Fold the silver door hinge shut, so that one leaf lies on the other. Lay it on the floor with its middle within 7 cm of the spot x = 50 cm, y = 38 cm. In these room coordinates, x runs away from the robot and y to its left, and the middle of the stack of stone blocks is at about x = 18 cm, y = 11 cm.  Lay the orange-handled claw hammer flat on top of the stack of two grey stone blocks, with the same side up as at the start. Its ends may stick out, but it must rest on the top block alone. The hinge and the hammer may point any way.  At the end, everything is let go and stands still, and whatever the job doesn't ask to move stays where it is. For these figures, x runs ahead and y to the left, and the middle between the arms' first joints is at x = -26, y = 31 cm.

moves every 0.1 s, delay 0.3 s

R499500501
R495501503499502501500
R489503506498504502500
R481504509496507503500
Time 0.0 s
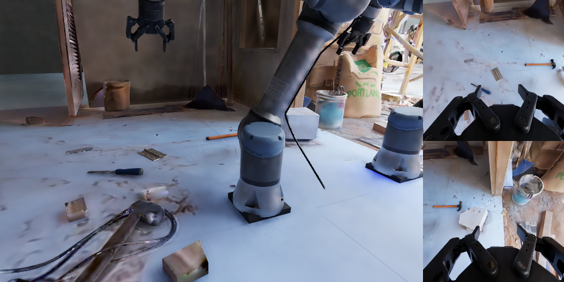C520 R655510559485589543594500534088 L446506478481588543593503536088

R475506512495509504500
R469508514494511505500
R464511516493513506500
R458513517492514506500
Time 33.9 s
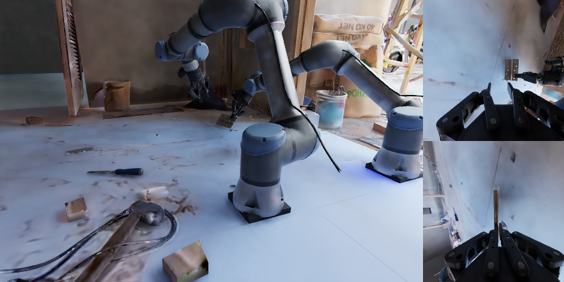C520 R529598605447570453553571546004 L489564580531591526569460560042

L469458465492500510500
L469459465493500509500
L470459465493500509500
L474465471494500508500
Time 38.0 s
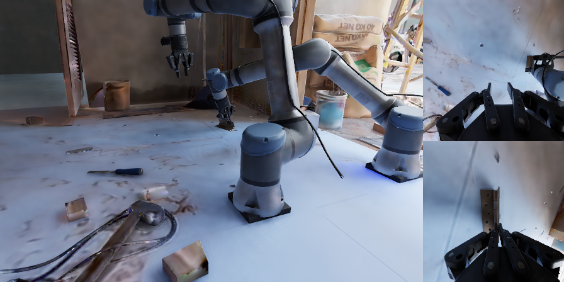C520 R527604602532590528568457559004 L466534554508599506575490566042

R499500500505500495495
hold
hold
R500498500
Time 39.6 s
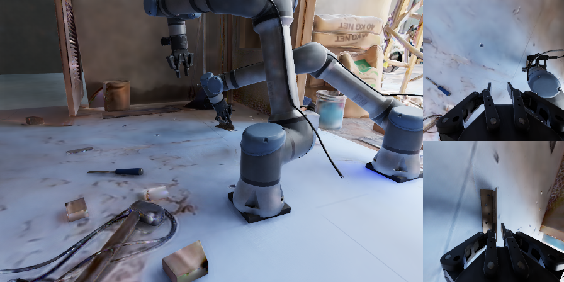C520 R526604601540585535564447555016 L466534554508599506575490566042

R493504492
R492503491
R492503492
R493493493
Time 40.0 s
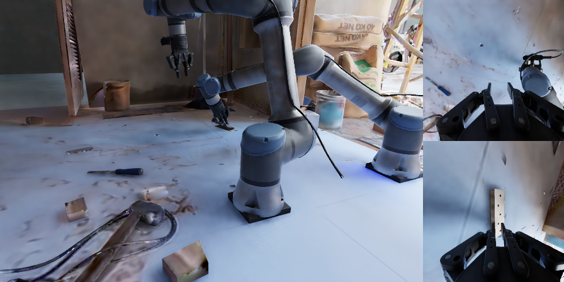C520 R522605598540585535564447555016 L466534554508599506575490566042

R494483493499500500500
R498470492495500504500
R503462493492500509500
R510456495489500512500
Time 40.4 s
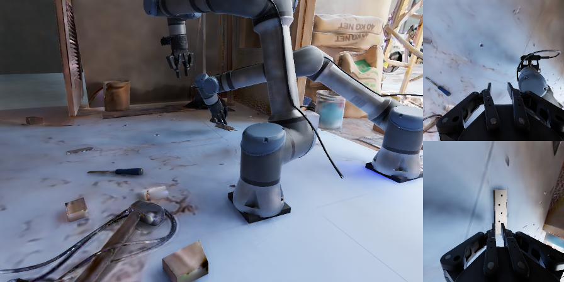C520 R519604596540585535564447555016 L466534554508599506575490566042

R512455496488500513500
R514455496487500514500
R514455496488500514500
R512461497490500512500
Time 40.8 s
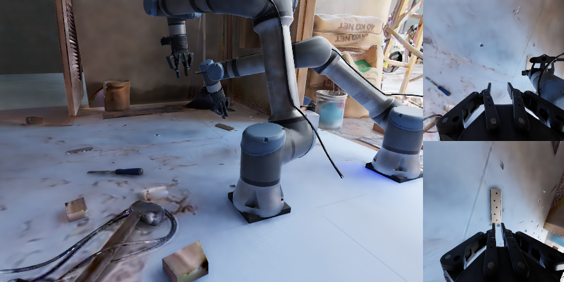C520 R520590593531591526569460560016 L466534554508599506575490566042

R509468498491500510500
R505484499495500506500
R502493499498500502500
hold
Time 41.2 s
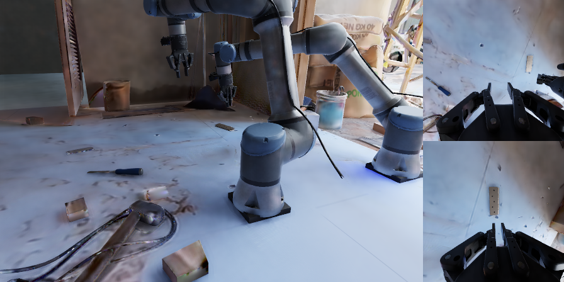C520 R525575592515598513574480564016 L466534554508599506575490566042

hold
R500503500
R500503500
R500502500
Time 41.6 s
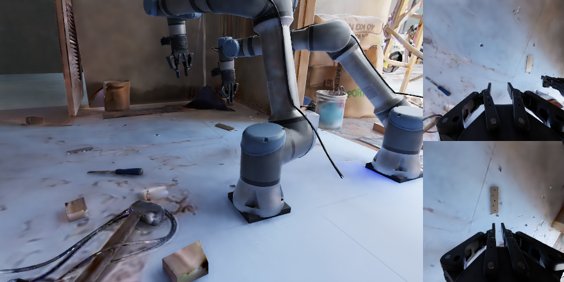C520 R526571591511599510575485565016 L466534554508599506575490566042

hold
hold
hold
hold
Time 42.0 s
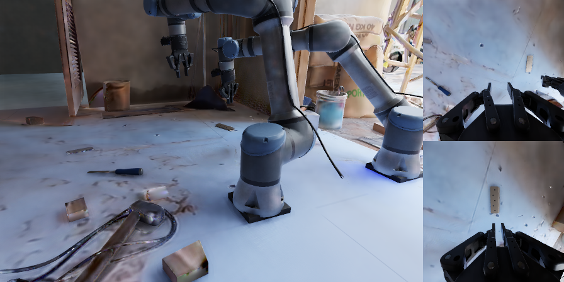C520 R526572591512599510575485565016 L466534554508599506575490566042

hold
hold
hold
hold
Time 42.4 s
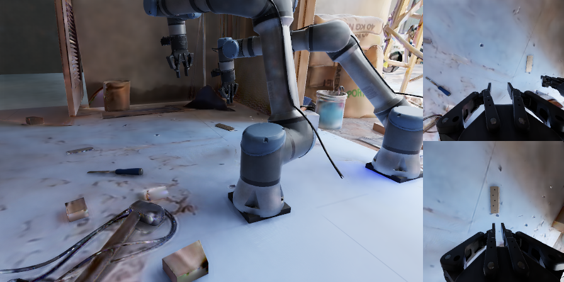C520 R526572591512599510575485565016 L466534554508599506575490566042

hold
hold
hold
hold
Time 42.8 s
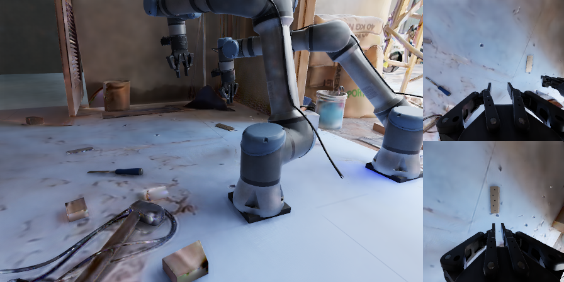C520 R526572591512599510575485565016 L466534554508599506575490566042

hold
hold
hold
hold
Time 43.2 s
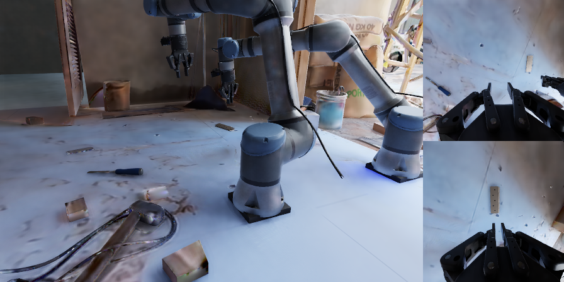C520 R526572591512599510575485565016 L466534554508599506575490566042

done
